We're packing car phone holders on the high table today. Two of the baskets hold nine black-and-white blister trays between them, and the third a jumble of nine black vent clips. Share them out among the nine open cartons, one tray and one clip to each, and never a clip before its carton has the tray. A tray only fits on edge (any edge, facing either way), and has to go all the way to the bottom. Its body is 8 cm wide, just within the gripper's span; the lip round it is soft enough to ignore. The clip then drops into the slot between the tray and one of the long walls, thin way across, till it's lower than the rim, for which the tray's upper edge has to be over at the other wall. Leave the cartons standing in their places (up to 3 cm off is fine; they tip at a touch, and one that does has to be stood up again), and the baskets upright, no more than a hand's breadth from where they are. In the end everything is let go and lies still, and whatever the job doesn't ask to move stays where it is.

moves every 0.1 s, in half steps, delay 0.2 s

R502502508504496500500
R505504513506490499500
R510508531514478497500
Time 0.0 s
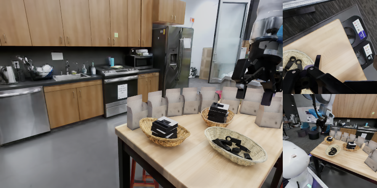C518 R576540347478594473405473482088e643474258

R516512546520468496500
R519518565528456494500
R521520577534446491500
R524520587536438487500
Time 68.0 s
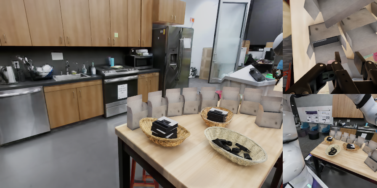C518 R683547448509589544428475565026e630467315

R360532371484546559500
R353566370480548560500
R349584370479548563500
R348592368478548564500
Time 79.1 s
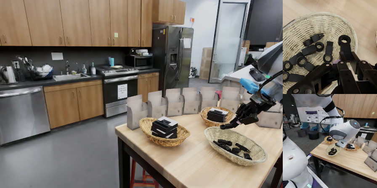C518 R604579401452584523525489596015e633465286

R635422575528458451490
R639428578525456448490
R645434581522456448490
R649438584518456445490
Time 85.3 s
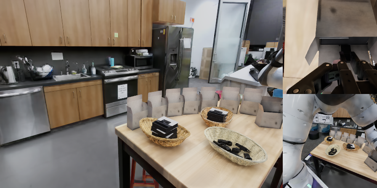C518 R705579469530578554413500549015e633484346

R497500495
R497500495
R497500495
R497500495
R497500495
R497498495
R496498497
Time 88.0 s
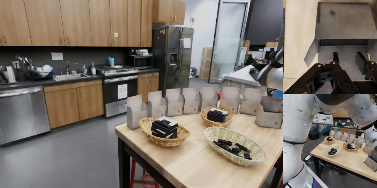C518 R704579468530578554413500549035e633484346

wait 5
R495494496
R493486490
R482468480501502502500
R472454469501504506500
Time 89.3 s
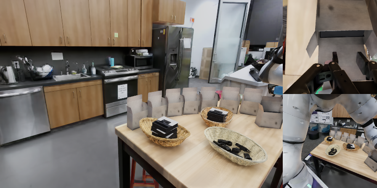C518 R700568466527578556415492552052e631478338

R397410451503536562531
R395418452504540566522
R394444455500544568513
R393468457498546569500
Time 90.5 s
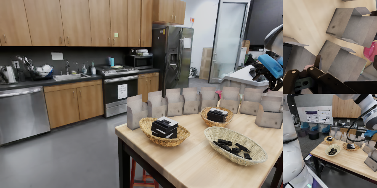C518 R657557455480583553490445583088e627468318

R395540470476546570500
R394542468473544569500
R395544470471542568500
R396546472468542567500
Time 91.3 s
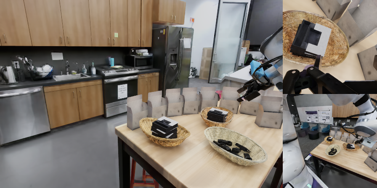C518 R626570447448569549551479583088e626468319

R436562487465526546500
R450560491470522537500
R468548495477516526500
R478540498482512517500
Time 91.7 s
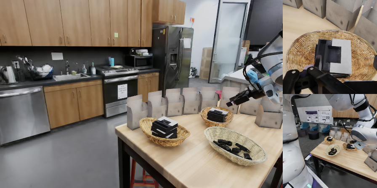C518 R615578445437562547562504578088e624469323

R488526499486510512500
R493516499489508508500
R496510500489508508500
R496508500490506507500
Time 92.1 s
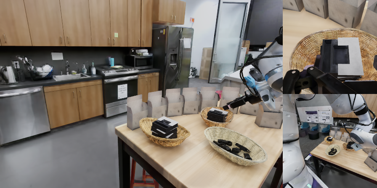C518 R613582444436561547564509576088e624470325

R496508500489506506500
R496508500489506506500
R497508499491504505500
R498508501495502503500
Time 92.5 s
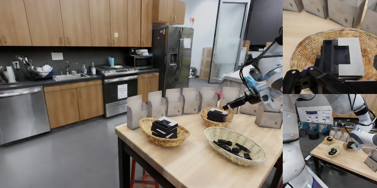C518 R613582444436561547565512575088e624471326

R501506502
R502502504
R502500504
R502498504
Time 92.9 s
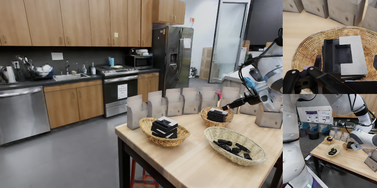C518 R612583444435561546566515574088e624471326

hold
hold
hold
hold
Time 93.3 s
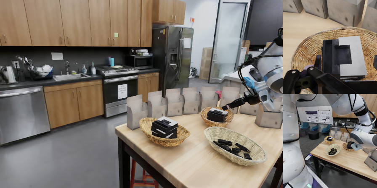C518 R612583444435561546566515574088e623471327

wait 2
R500512500
R500522500500502500500
R500524500
R498526501
R498522501
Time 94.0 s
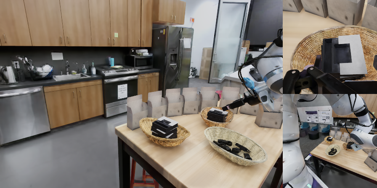C518 R613585444435561545566516573088e623471328

R499520503
R495512498
R491508496
R488504490506500499500
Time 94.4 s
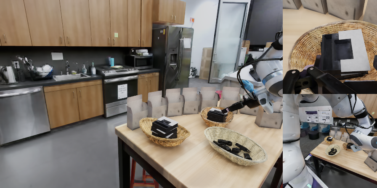C518 R612588444435562545567517573088e623472329

R491502491
R494502489
R497502490
R500500491
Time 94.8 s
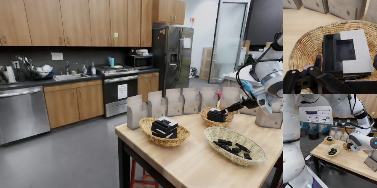C518 R611588443435561545566517573088e623472330

R498500492
R498500492
R500500491
R499498494
R500496496
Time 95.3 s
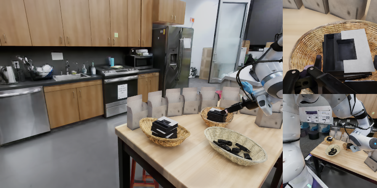C518 R611589443435561546566516573088e622472329

R499494498
R501494497
R502496499
hold
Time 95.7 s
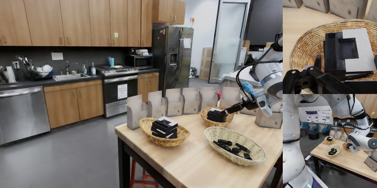C518 R610589442436561547567514573088e623472329

hold
hold
hold
hold
hold
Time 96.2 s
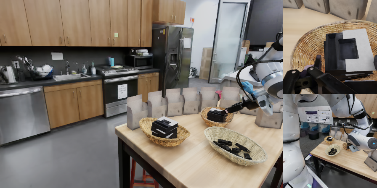C518 R611588442436561547567514573088e623472328

hold
R500508500
R500514500
R501516502
R501516502504500495500
R502516504509500491500
R502516504511500487500
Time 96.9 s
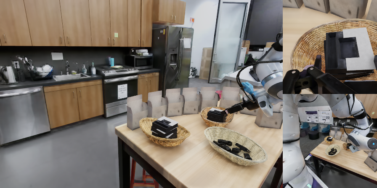C518 R611589442436561547567514573088e623472328

R500516504513500486500
R499514503513500486500
R498510501513498486500
R497508499509498491500
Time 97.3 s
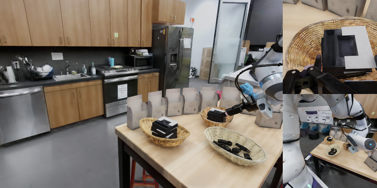C518 R611591443440561551568505573088e622472328

R496502500504498495500
hold
hold
hold
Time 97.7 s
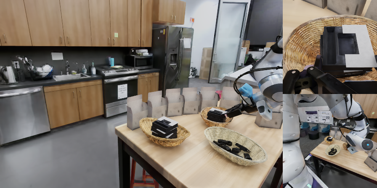C518 R611592442441561553567501574088e622472328

hold
hold
hold
R503498501
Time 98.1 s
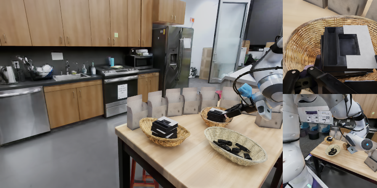C518 R611592442441562552567501574088e622472328

R505498502
hold
hold
hold
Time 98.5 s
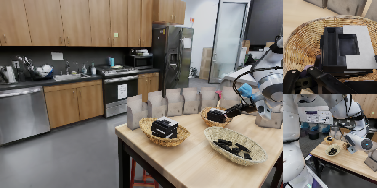C518 R611592443442562553567500574088e621472328

hold
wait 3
R498500501500500500474
R498500501500500500474
R498500501500500500477
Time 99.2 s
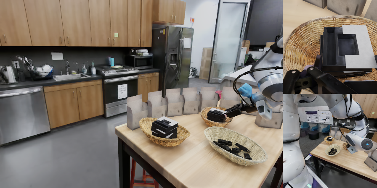C518 R611592443442562553567500574085e622472328

R500500500500500500486
R500502500500500500490
R500502500500500500490
R500502500500500500490
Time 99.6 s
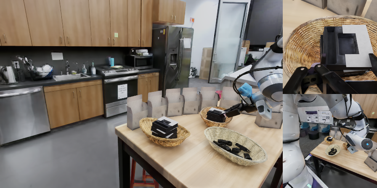C518 R611591443442561553567500574072e622471327

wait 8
R499496498
R499488498
R503472501503498496490
R508458502503498494490
R521438509508492482490
R532428513513486473490
R547422520519480458490
R557424526523476449490
R566430530525470441490
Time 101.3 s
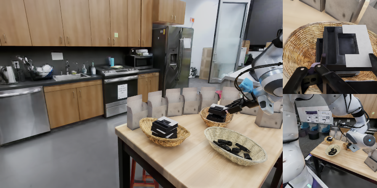C518 R615583445445564554563488577072e622470324

R570434533525466437490
R573436536524464435490
R574436537524464435490
R575436539521462434490
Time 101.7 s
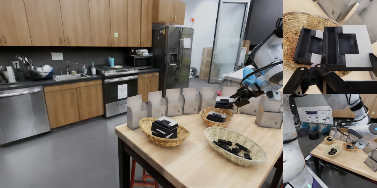C518 R625574449457572555542462582072e623468319

R575434539521460432490
R575432539518460432490
R575432542518458432490
R575430542514458433490
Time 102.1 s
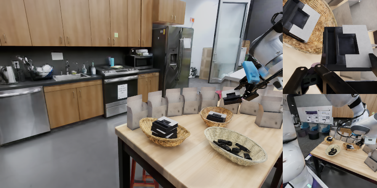C518 R636566455472578556510444583072e624468318

R576430541512458433490
R579432542509458432490
R580434543509456432490
R581446545506456431490
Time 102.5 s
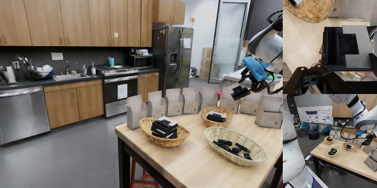C518 R646556460486581556473442577072e625468318

R585458548503456430490
R585480550501458429490
R587498553498458428490
R586518554496458429490
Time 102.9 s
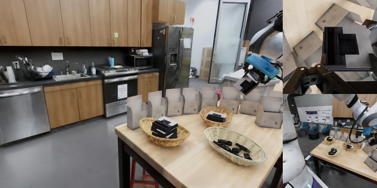C518 R656549464500582557439455565072e625468320

R584530555495458430490
R576534552492462438490
R567530548493466445490
R554518541494474455490
